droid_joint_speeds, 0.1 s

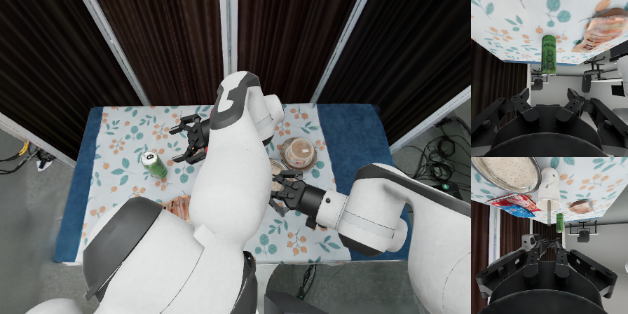R joints 27 -7 -34 -162 99 116 -21, 404 -100 202, 42 86 -28, -90 43 0, 30. L joints -59 43 36 -97 28 86 -1, 509 173 191, -23 91 -34, -97 -25 0, 85. Camera 188 -23 878, 39 1 -92, 5 -100 1

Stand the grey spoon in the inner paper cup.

done
